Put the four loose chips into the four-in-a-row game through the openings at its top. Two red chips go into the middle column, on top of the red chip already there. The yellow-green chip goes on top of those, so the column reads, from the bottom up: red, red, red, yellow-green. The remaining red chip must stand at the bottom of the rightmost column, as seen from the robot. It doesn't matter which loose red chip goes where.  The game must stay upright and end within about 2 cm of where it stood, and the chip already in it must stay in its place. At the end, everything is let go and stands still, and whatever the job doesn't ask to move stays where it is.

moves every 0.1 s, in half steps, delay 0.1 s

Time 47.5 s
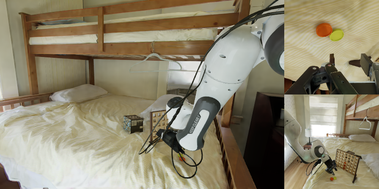C511 R556613434529583549435479573048e569484322

R506550504496468474500
R503548503496468474500
R503540501495476481500
R503538503496480484500
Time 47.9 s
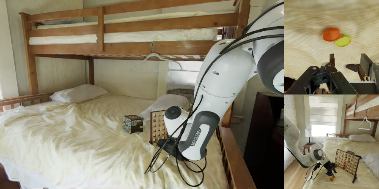C511 R557619434532579553424488564048e564490320

R501534504494480485500
R503534501494480485500
R503534501494482485500
R503536501495482487500
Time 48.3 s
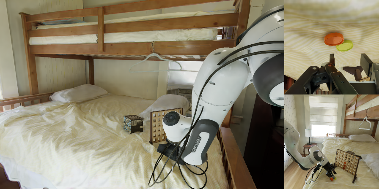C511 R556622434534576555419493559048e562495319

R503536501495482487500
R504532500494484489500
R504526500495488491500
R504520499493492494500
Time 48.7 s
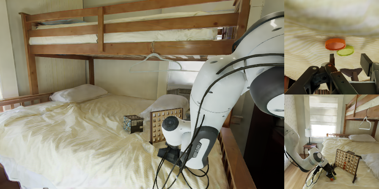C511 R556624434534574558416497554048e560498318

R504516499494494496500
R505516496492494496500
R507516495492494496500
R505514496493496498500
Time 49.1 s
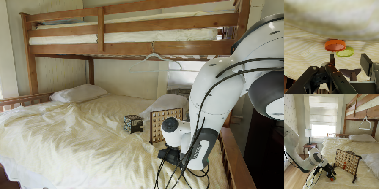C511 R556625435534574558415499552048e559499318

R503510497
R499504496
R498498494
R497496493
